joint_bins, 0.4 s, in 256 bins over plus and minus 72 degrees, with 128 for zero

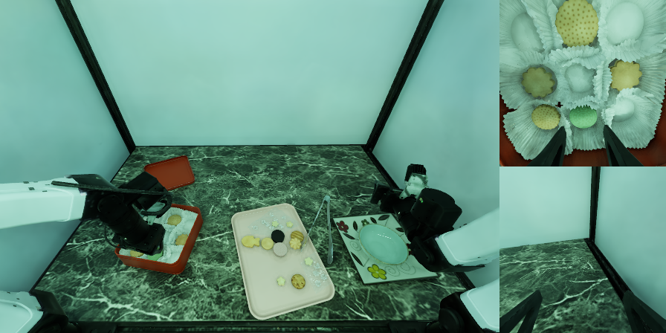R joints 4 89 9 72 15 3, 352 -434 123, 96 -24 -15, -24 -97 -2, 94. L joints -35 79 44 -48 -3 -21, 196 272 53, 12 -3 -99, -23 -97 1, 46. Camera -87 1 580, 76 1 -65, 0 -100 -1

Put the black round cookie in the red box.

128 128 128 128 128 128 255 119 141 164 107 126 123 123
